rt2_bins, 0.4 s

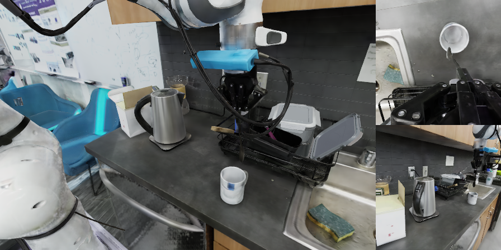R 385 -257 269, -1 -6 -100, 20 98 -6, 2. Camera -56 -413 500, 71 52 -47, 56 -82 -6

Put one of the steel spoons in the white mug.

0 121 126 122 135 132 125 254
